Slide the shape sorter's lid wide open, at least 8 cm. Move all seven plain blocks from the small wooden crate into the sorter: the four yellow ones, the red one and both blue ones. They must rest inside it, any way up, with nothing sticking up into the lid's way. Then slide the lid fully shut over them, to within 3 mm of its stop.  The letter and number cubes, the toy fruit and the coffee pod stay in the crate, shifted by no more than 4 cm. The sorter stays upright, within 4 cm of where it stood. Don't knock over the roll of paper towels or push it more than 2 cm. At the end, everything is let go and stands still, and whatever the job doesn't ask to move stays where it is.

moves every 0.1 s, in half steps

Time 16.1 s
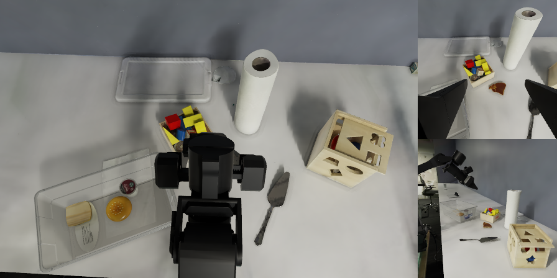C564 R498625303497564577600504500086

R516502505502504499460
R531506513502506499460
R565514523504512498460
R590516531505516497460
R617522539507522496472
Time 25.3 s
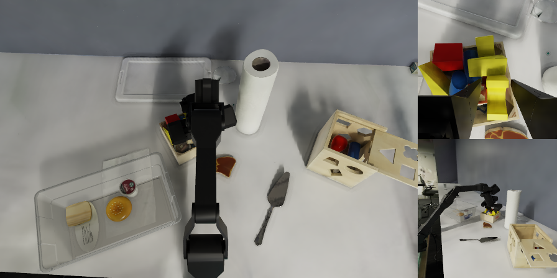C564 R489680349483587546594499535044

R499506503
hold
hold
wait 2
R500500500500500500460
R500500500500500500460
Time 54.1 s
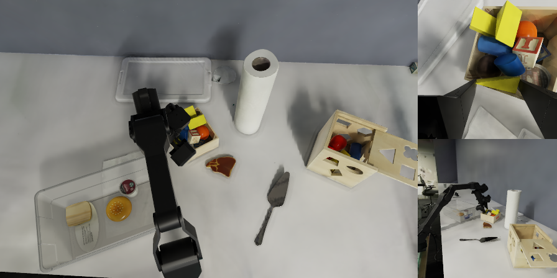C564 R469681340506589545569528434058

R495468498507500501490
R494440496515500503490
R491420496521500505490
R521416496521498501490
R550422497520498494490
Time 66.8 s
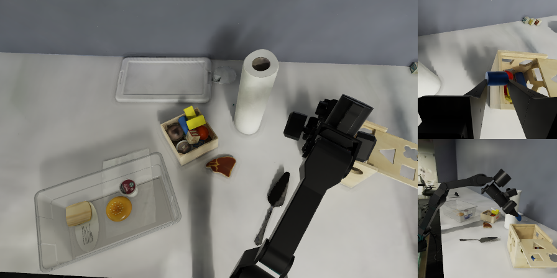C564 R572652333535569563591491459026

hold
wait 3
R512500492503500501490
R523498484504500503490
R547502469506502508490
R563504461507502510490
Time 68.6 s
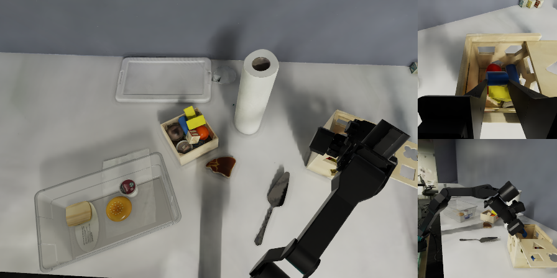C564 R589665328528572564590502457026

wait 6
R500500500498500501518
R502500499498500501518
R496482497504500498517
R494466492506500495500
R468444490508494494500
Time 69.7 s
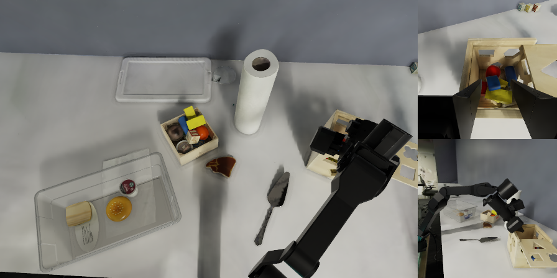C564 R588660327530570565590501457043

R448432486510490493500
R405452495506478495500
R379480501501470497500
R358498512497464499500
R354502514496464500500
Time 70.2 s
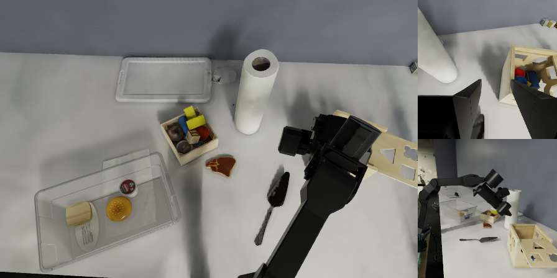C564 R561651327517567573598499478043

R354504518496462500500
R355508525497462499500
R356512531497462499500
R356514535496462500500
R358516543497462499500
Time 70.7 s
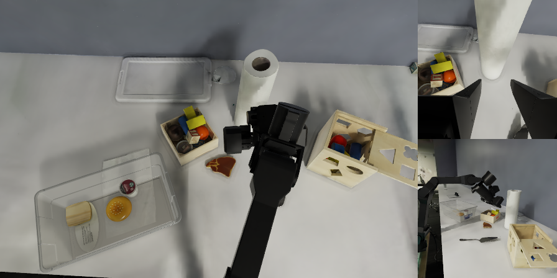C564 R525653334492568573599499512043

R363520548496462497500
R365524553497462499500
R367526557496462500500
R378532560497466499500
R388538562497470499500
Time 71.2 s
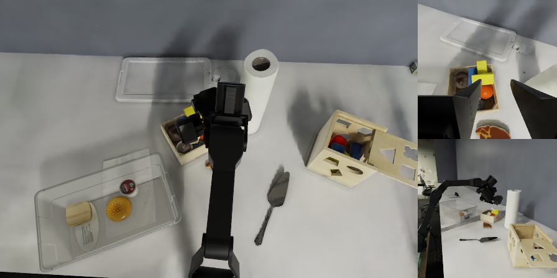C564 R492660348471570566591498542043

R418550555497478499500
R444552549500488500500
R474546533
R485536523
R494516510
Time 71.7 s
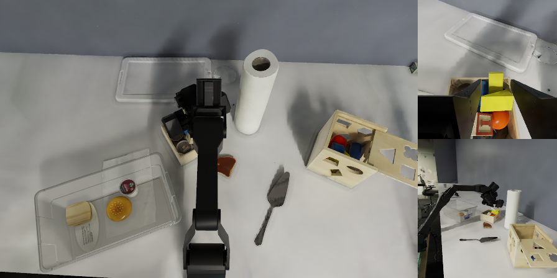C564 R482671357466570563587498549043

R497504504
hold
hold
hold
hold
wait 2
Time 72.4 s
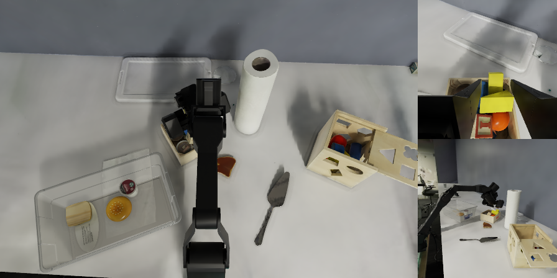C564 R481671357466570563587498549043

hold
R498514510495502498500
R495524521492504497500
R491532527495504498500
R486536530
R489528526
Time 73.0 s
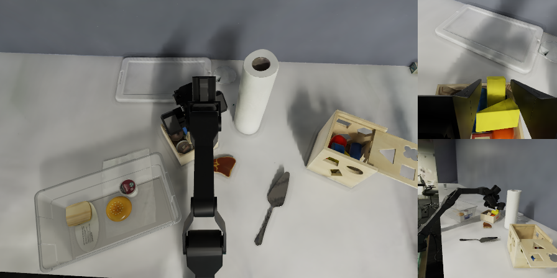C564 R480678362468573561588499547043

R489524523
R495510512
R497504504
hold
hold
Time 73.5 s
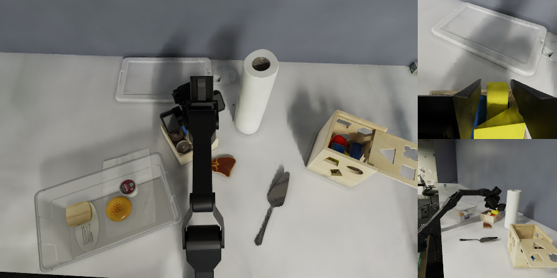C564 R478680364468573561588499547043

hold
hold
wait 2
R501502502500500500460
R500502500500500500460
R502500499500500500472
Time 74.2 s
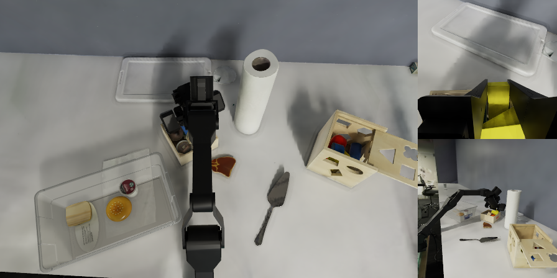C564 R478680364468573561588499547025

R499500498500500500476
R500500500500500500476
R500502500500500500476
hold
R500484500503500501490
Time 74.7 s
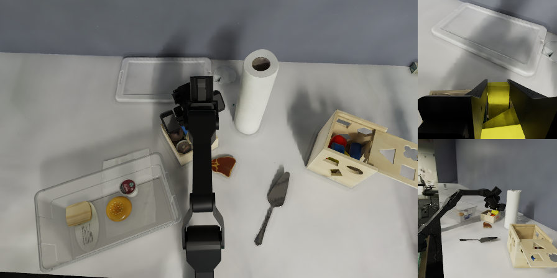C564 R478680364468573561588499547025

R504468500507500501490
R504440498514500502490
R503418496521500502490
R520406478520506503490
R543406460517514503490
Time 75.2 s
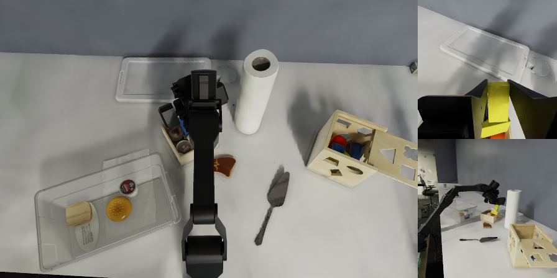C564 R481663362469564570589495545025

R573422436508526503490
R594436420502534504490
R608448418500538504490
R612450420500538504490
R619460430498538505490
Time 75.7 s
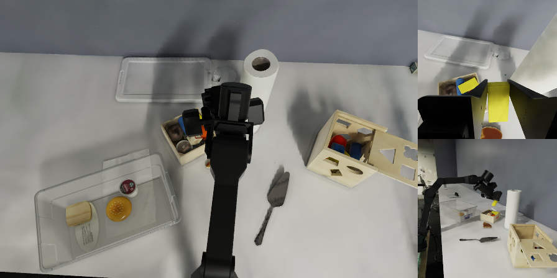C564 R506648344490561578599496516025

R628464434500540504490
R632474446500542504490
R635482456500544504490
R640492467499544507490
R642498475500544504490
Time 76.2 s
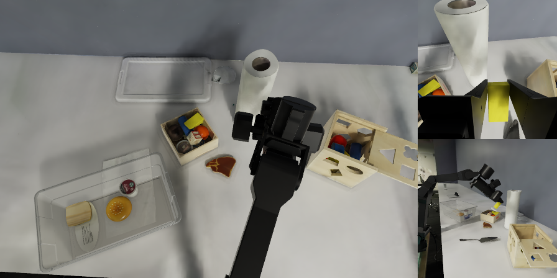C564 R541643333516562577598500479025

R639506485500542504490
R630514494498540505490
R608514501500532504490
R589516504499526503490
R561512505501518502490
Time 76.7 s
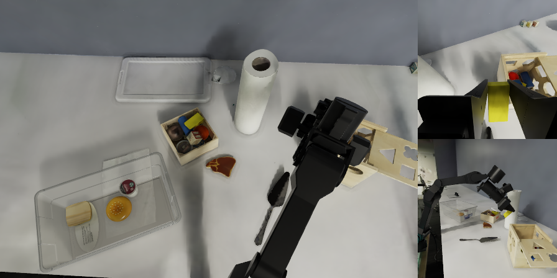C564 R569647332536564568587503452025

R545508504501512502490
R518504504
R505498502
hold
R498496501
hold
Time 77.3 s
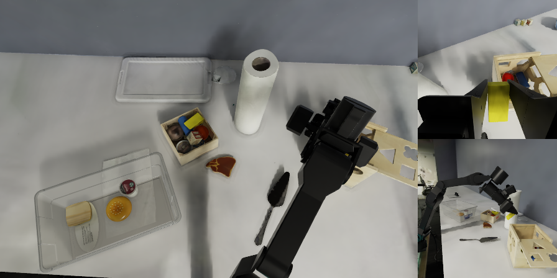C564 R573647332538564567586503448025

hold
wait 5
R515500499503502496490
R532500502504502495490
R566500502510504493490
R589496502512504489490
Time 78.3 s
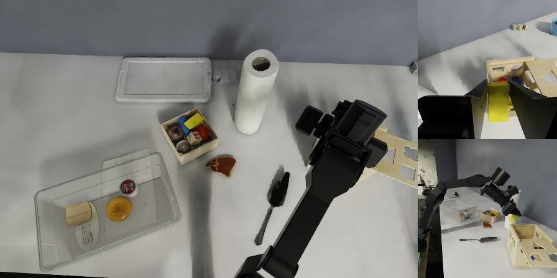C564 R581647332541559569585503447025

R601508504512504489490
R601514509512504489490
R581538517508502494490
R557558525
R532560527498500501490
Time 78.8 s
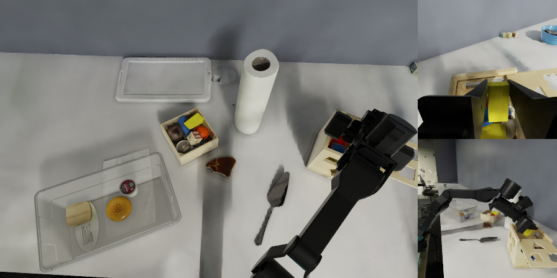C564 R601657336546552572584502445025

R522556520497500504490
R511542512
R508530507496500502490
R502512504
R501504502
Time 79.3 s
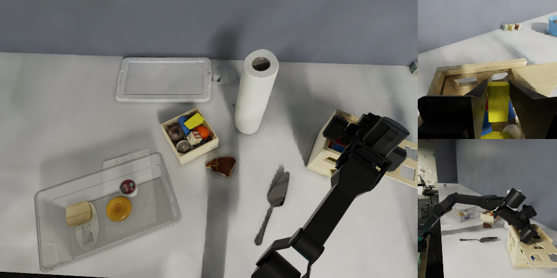C564 R603665338544555571584503446025

hold
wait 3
R502498499500502500522
R500498500500500500522
R496482497502500499521
R493470495504500498500
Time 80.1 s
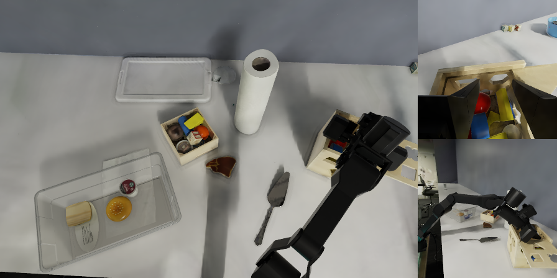C564 R603663338545554571584502446047

R472450490507502496500
R449434488508502498500
R411458496503502505500
R383486504499502512500
R367508507496502518500
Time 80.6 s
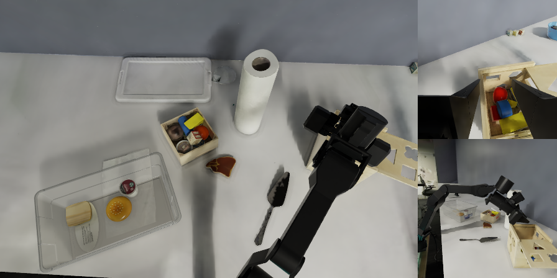C564 R583653338544554572583506445046

R361508508496502518500
R361506506496504518500
R360510507496504518500
R361512508494504519500
R361510508494504519500
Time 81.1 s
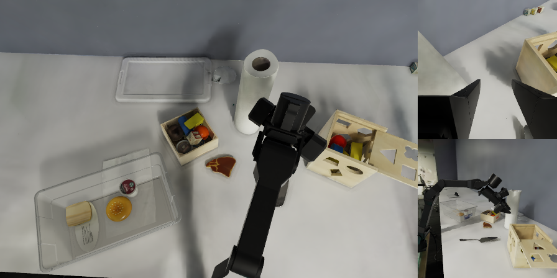C564 R548655340537563568580516442046

R362510507496502518500
R360510507496502518500
R360510507496504518500
R361512508496504518500
R361512508496504518500
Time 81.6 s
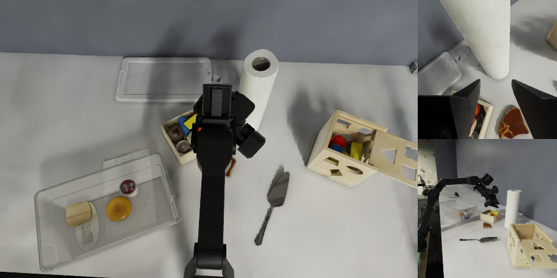C564 R512657342528570565576525440046

R362514507494504519500
R377518509493502517500
R389522512494502514500
R432540521493502508500
R463556528491502505500
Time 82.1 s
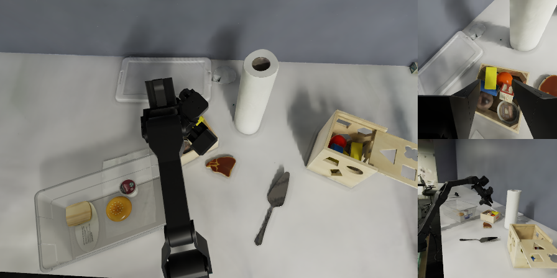C564 R486664346521577560571530437046

R491550522492502502500
R502534517
R502514508
R502506504
hold
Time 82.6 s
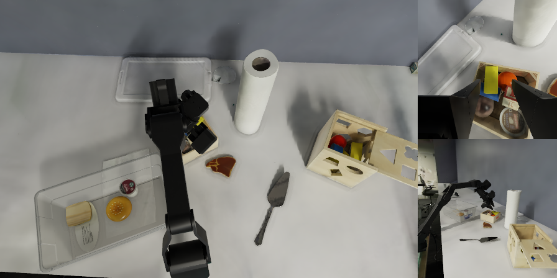C564 R486670349522579558571528435046

hold
hold
hold
R497514508496498497493
R498528514495496496493
R498540521494494492500
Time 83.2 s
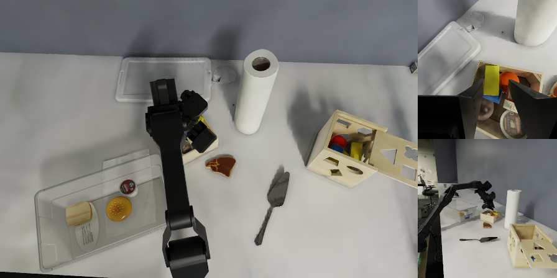C564 R485673350522580556572525436037

R498546526495492489500
R503542528496494493500
R508538525
R508526521
R508520516
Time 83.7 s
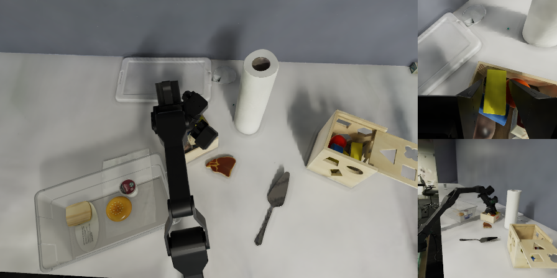C564 R487682356523580556576522438038

R505514509
R501508502
hold
R500504500
hold
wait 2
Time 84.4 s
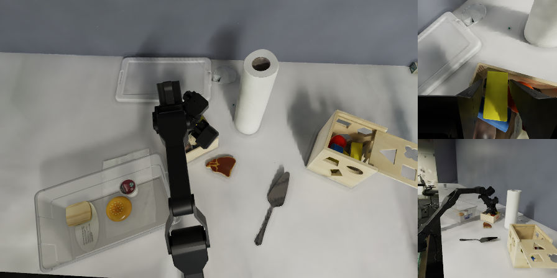C564 R487683357523580556576521438038

R500502500500500500461
R498504501500500500461
R501502502500500500474
R500502500500500500476
R500498500500500500476
R500502500500500500476
hold
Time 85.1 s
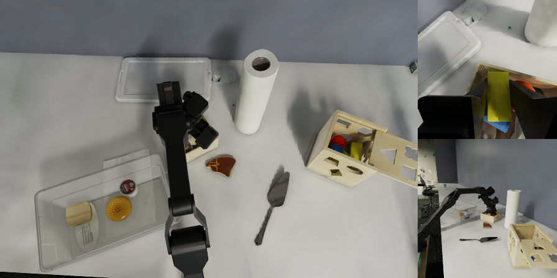C564 R487684357523580556576522438024

hold
hold
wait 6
R499486494
R495470491504500500490
R494448488509500500490
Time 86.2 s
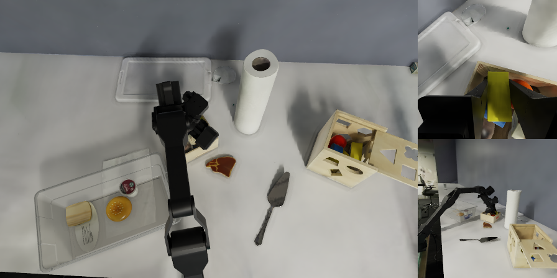C564 R487681356523579556576522439024

R494430488513500500490
R504410487519498502490
R519398488525498501490
R556418478515496495490
R582444467505494488490
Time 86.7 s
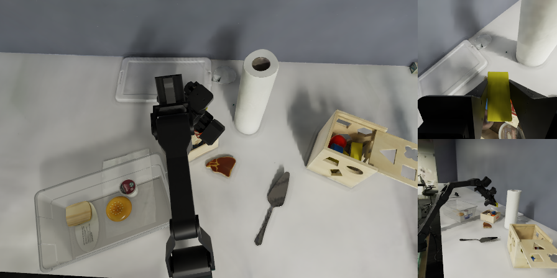C564 R493661352523570567578528444024

R609464458496492484490
R619470455494492483490
R624474457494490483490
R628480461492492484490
R632482464493492481490
